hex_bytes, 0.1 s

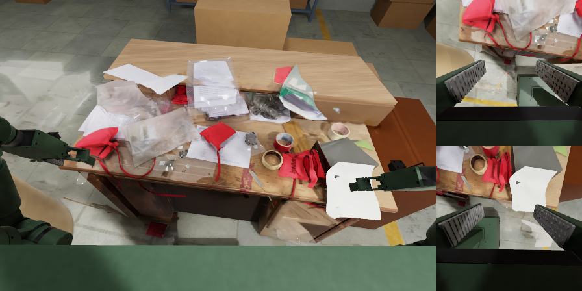R 438 562 256, 1 95 32, 100 -1 0, 85. L -431 559 335, 1 96 29, 100 -1 1, 85. Base. Head 0 54. Camera 849, 0 81 59, 100 -1 0

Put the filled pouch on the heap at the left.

80080080080080080000080080080080080080000083E8107FA800800
